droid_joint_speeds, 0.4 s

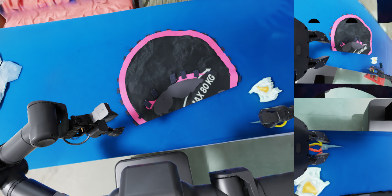R joints -1 -97 46 -65 -5 -31 46, 260 -680 18, 0 -3 -100, 100 6 0, 49. L joints -72 63 -43 -134 112 87 11, 314 111 258, 18 -45 -88, -94 -35 -1, 59. Camera 151 -26 1076, 30 -1 -95, -13 -99 -3

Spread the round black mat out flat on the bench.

[-0.06, -0.48, 0.06, -0.64, -0.32, 0.29, 0.05, 0.54, 0.00, 0.00, 0.00, 0.00, 0.00, 0.00, 0.00, 0.44]
